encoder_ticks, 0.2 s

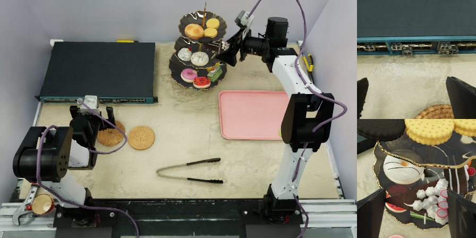R joints 1 116 97 -10 -56 -25, 528 -164 214, 47 84 -28, 87 -49 0, 66. L joints -1 97 14 70 0 2, 369 299 53, 97 -2 -23, -2 -100 -3, 88. Camera -147 16 954, 47 -2 -88, -2 -100 1
2063,3366,3154,1935,1408,1762,66,2041,3147,2204,2844,2050,2074,88

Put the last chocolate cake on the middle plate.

2079,3398,3164,1968,1417,1783,55,2041,3147,2204,2844,2050,2074,88
